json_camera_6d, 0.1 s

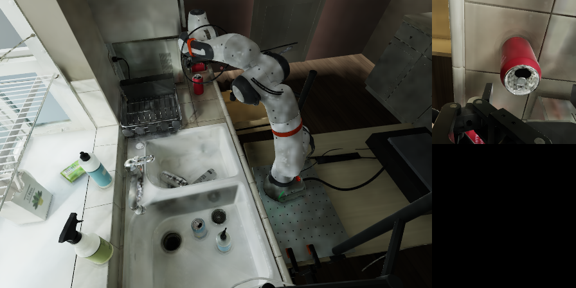R -107 -430 1261, -6 47 88, -95 25 -20, 88. Camera 900, 0 -62 -78
{"arm": {"position": [-0.107, -0.430, 1.261], "rotation": [0.314, 0.845, -0.433, -0.948, 0.252, -0.196], "gripper": 0.088}}

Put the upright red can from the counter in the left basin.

{"arm": {"position": [-0.110, -0.417, 1.298], "rotation": [0.315, 0.847, -0.428, -0.947, 0.253, -0.198], "gripper": 0.088}}
